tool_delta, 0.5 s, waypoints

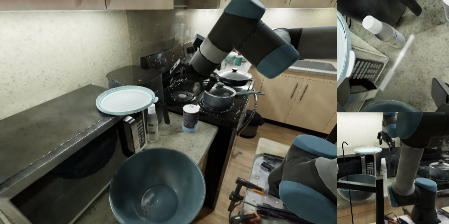R 54 236 523, -42 84 35, 90 42 6, 85. Camera 533, 0 53 85, 100 0 0

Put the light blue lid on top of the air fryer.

R453439467540506526500
